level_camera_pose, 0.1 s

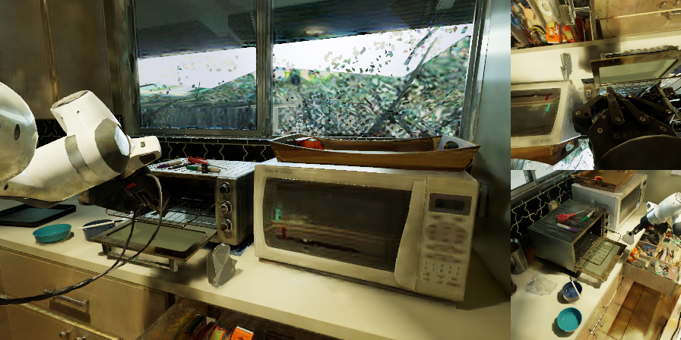R -242 240 712, 25 80 54, -88 -4 47, 0. Camera 437, 0 18 98, 100 1 0
R440560428525580554412496547000

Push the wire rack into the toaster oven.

R421567437526579556410500543000
